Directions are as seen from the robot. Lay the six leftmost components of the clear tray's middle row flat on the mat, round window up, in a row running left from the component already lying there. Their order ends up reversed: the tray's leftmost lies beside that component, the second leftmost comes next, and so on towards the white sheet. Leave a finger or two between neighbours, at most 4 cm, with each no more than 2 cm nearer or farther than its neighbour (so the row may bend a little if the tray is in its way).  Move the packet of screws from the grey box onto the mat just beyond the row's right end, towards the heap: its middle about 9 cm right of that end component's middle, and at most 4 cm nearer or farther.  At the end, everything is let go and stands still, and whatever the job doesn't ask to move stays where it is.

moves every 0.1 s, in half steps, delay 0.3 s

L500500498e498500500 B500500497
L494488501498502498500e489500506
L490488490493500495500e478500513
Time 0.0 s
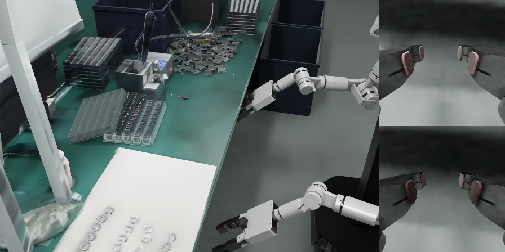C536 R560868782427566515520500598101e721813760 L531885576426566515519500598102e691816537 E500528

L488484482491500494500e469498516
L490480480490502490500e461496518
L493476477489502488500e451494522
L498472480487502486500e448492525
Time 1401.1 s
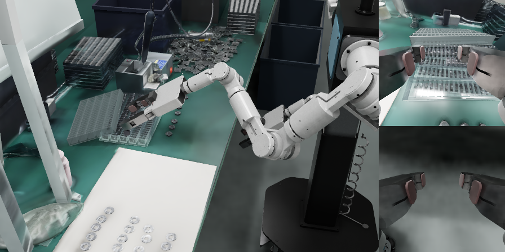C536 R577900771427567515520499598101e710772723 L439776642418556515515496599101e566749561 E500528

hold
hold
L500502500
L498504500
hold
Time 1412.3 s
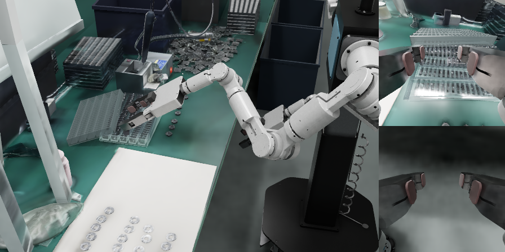C536 R576900771427567515520499598101e710772723 L438776642418556514514496599101e566749561 E500528

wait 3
L502498502
L504496499
L500492500
L496488501
L494486501
L492484502
L494484501
L496484501
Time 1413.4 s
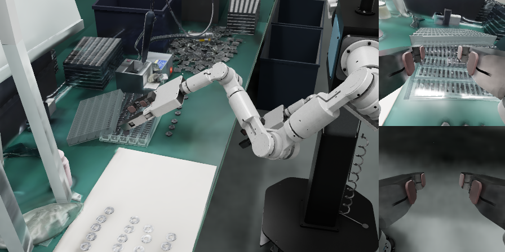C536 R576900771427567515520499598101e710772723 L438776641419557514514495599101e566748561 E500528

L500490500
L504494499
L506496499
L506496501
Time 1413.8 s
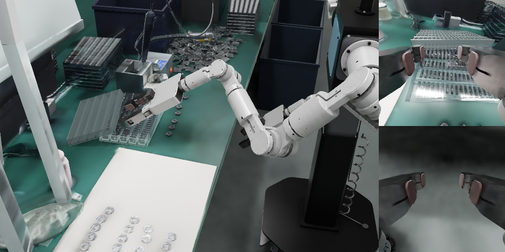C536 R576900771427567515520499598101e710772723 L437773642419557514514495599101e565747562 E500528

L504498501
L504496501
L506496499
L506498499
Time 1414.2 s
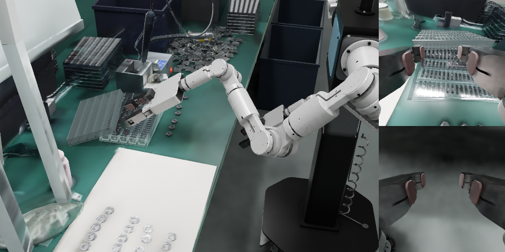C536 R576900771427567515520499598101e710772723 L438773641419557514513495599101e565747562 E500528

L504500499
L504500499
L506500499
L506500499
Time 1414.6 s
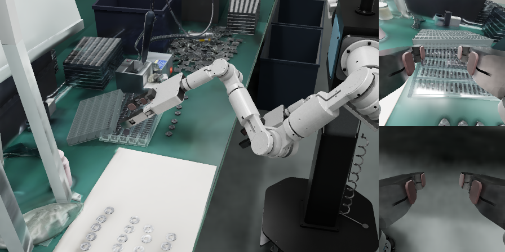C536 R576900771427567515520499598101e710772723 L439773641419557514513495599101e565747562 E500528

L504500499
hold
hold
hold
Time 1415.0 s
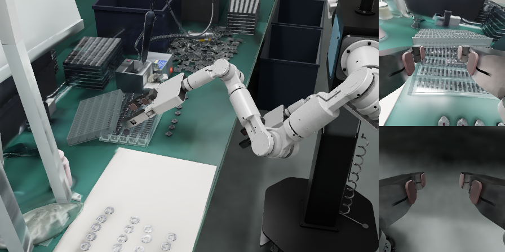C536 R576900771427567515520499598101e710772723 L440773641419557514514495599101e566748562 E500528

hold
L500502498
L500504498
L500506498
L500504498
L500504498
L498504500
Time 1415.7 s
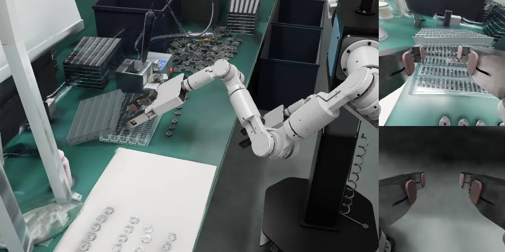C536 R576900771427567515520499598101e710772723 L440774641419557514513495599101e566748561 E500528

L500506500
L500504500
L500504500
L500504500
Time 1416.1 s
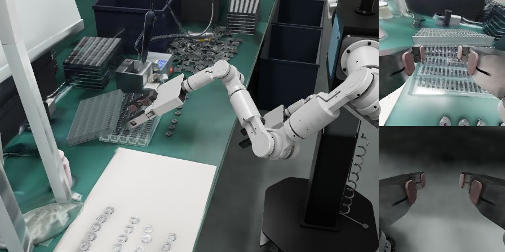C536 R576900771427567515520499598101e710772723 L440774641419557514514495599101e566748561 E500528

L500506500
L500504500
L500502498
L500504500
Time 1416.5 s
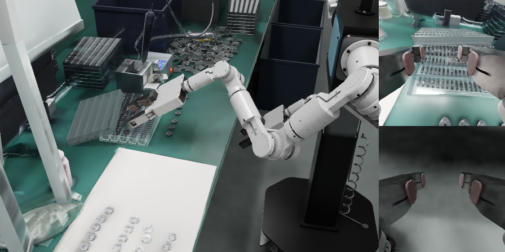C536 R576900771427567515520499598101e710772723 L440775641419557514514495599101e566749561 E500528

hold
hold
hold
hold
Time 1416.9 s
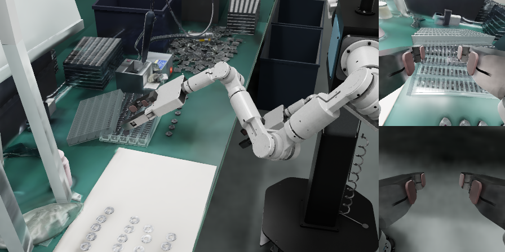C536 R576900771427567515520499598101e710772723 L440775641419556514514495599101e566749561 E500528

L500504498
L498506498
L498504500
L498502500
L496500501
L496500501
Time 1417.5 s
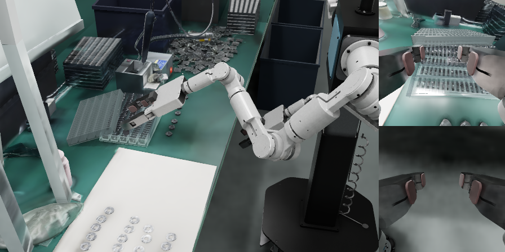C536 R576900771427567515520499598101e710772723 L439775641418556514514495599101e566749561 E500528

L498502500
L498502502
L496502501
hold
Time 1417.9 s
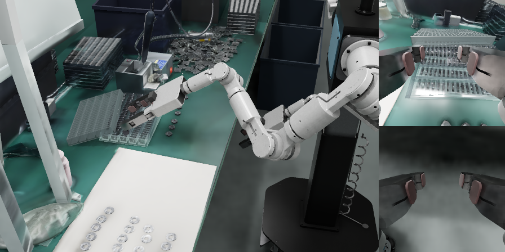C536 R576900771427567515520499598101e710772723 L439775641418556514514496599102e566749561 E500528

L498502500
L496502501
hold
hold
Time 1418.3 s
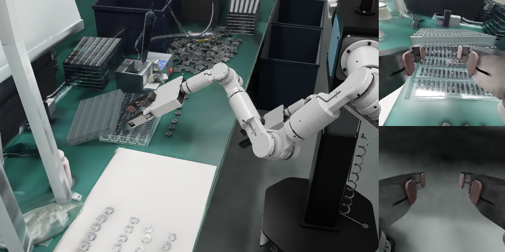C536 R576900771427567515520499598101e710772723 L438776641418556514515496599102e566749561 E500528

L504500499
L504498499
hold
hold
L500502500
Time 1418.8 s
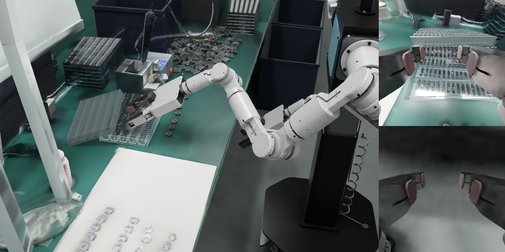C536 R576900771427567515520499598101e710772723 L438776641418556514514496599101e566749561 E500528

L498502500
L498502500
hold
hold
L502500500
L504498499
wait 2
L498502502
L496502501
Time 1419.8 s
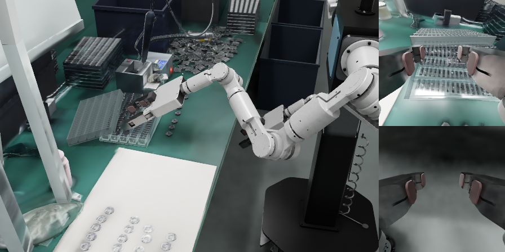C536 R576900771427567515520499598101e710772723 L438776641418556514514495599102e566749561 E500528

hold
hold
hold
L502498500
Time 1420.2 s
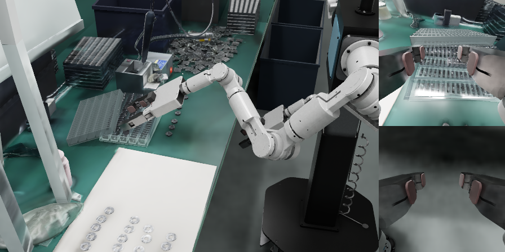C536 R576900771427567515520499598101e710772723 L438776641418556514514495599102e566749561 E500528

L504498499
hold
hold
L498500500
L496502501
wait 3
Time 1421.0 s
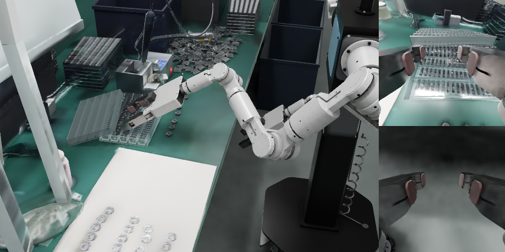C536 R576900771427567515520499598101e710772723 L438776641418556514514495599101e566749561 E500528

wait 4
L502498500
L502496502
L498492502
L496488501
L494486501
L492484502
L494484501
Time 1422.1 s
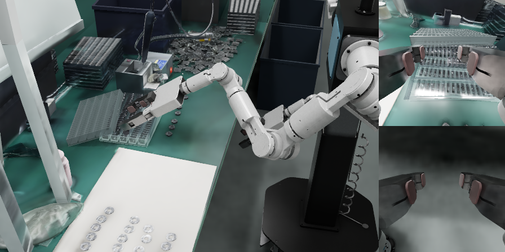C536 R576900771427567515520499598101e710772723 L438776641419556514514495599101e566748561 E500528

L496484501
L500490500
L504494499
L506496501
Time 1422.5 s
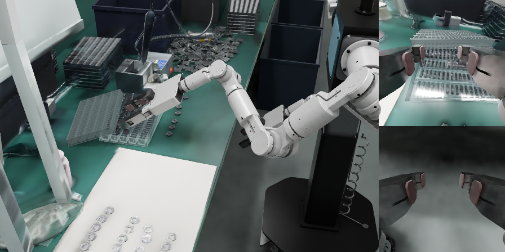C536 R576900771427567515520499598101e710772723 L437773642419557514514495599101e565747562 E500528

L504498501
L504498499
L506496499
L504496501
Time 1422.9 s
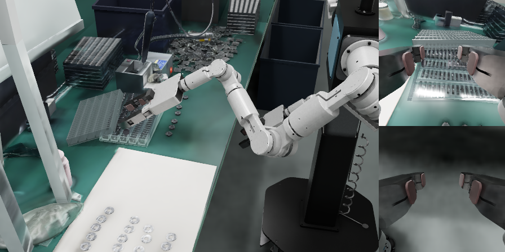C536 R576900771427567515520499598101e710772723 L437773641419557514513495599101e565747562 E500528

L504498501
L506500499
L506502499
L506500499
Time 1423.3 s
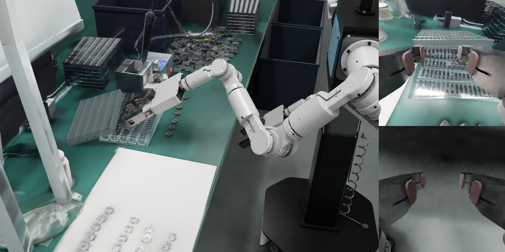C536 R576900771427567515520499598101e710772723 L438773641419557514513495599101e565747562 E500528

L505500497
L502500500
hold
hold
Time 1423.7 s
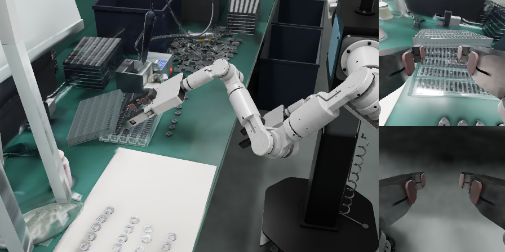C536 R576900771427567515520499598101e710772723 L440773641419557514514495599101e565747562 E500528

hold
L502500498
L502502498
L502504498
hold
L500502500
L500504500
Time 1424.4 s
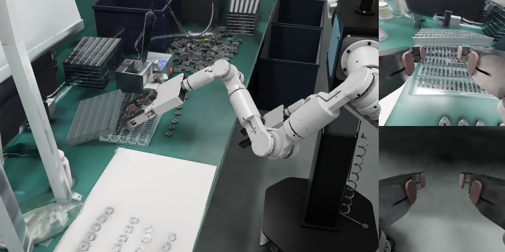C536 R576900771427567515520499598101e710772723 L440774641419557514514495599101e566748561 E500528

L500506500
L500504500
L500504500
L500506500
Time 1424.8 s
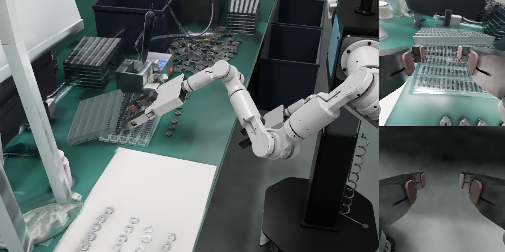C536 R576900771427567515520499598101e710772723 L440774640419557514514495599101e566748561 E500528

L500506500
hold
L500502500
L500504500
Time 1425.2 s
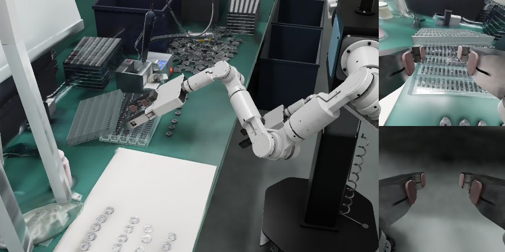C536 R576900771427567515520499598101e710772723 L440774641419556514514495599101e566749561 E500528

hold
hold
hold
hold
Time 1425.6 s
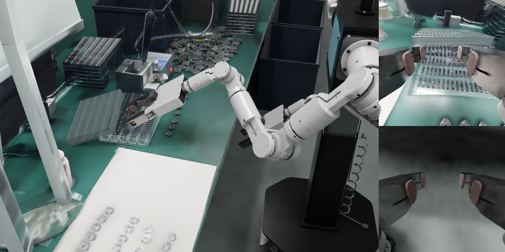C536 R576900771427567515520499598101e710772723 L440774641418556514514495599101e566749561 E500528

L498504502
L499506504499500496500
L498504502499500494500
L494500501499500494500
L496502501499500494500
L496500501501500494500
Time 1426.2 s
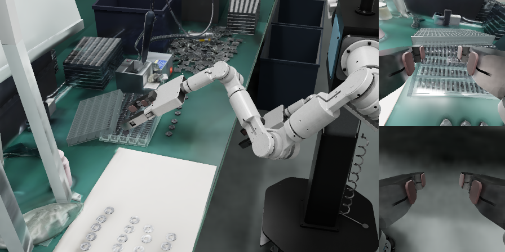C536 R576900771427567515519499598101e710772723 L439775641420558514515496599102e565747562 E500528

L496500501499500494500
L496498501499498494500
L496500501e484482493
L496502501e487488486
